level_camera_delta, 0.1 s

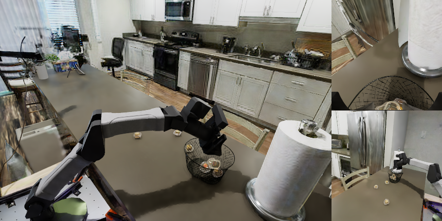R 215 448 518, 86 50 8, 0 16 -99, 48. Camera 578, 2 48 88, 100 -3 0

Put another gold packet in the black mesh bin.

R460470520499499504499
